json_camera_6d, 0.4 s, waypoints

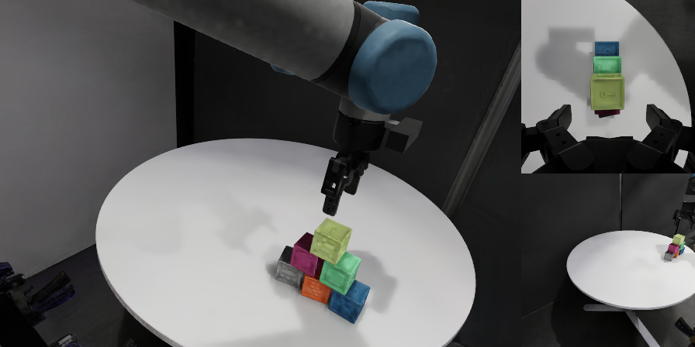R 139 46 557, -11 88 47, -58 33 -75, 85. Camera 515, 10 -88 -47
{"arm": {"position": [0.139, 0.046, 0.557], "rotation": [0.809, 0.351, -0.472, -0.578, 0.328, -0.748], "gripper": 0.085}}

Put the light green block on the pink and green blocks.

{"arm": {"position": [0.140, 0.041, 0.555], "rotation": [0.810, 0.347, -0.473, -0.578, 0.332, -0.746], "gripper": 0.085}}
